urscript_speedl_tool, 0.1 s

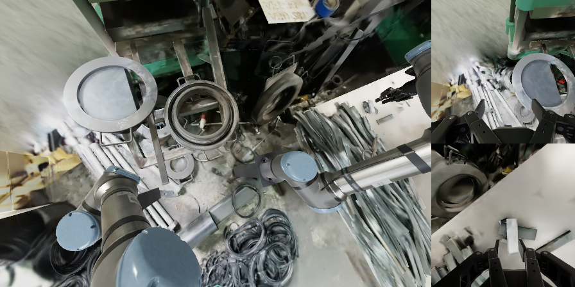R 1024 671 403, 0 100 -1, 98 0 -21, 40. L -507 354 173, -10 90 43, 97 -1 26, 88. Camera 759, 12 97 20, 99 -12 0

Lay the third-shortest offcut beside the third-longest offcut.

speedl(in_tool([-0.004, 0.024, 0.105, 0.09, -0.32, -0.10]), a=5) # right
rq_move(136) # right
speedl(in_tool([0.000, 0.000, 0.000, 0.00, 0.00, 0.00]), a=5) # left
rq_move(0) # left
